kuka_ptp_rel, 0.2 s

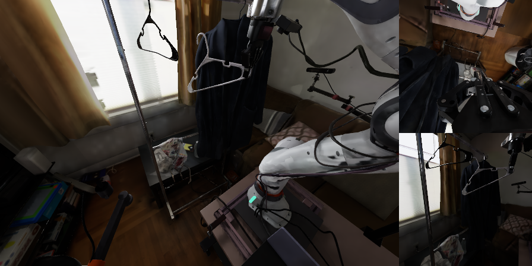R joints 7 -44 -4 -106 2 67 -7, 253 19 920, 7 7 -100, -21 98 5, 6. Camera -107 489 1069, 65 -44 -62, -56 -83 0

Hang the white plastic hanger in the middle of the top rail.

PTP_REL {A1 -0.56, A2 4.77, A3 1.43, A4 10.80, A5 0.77, A6 -2.82, A7 3.70}
GRIP(0.0)
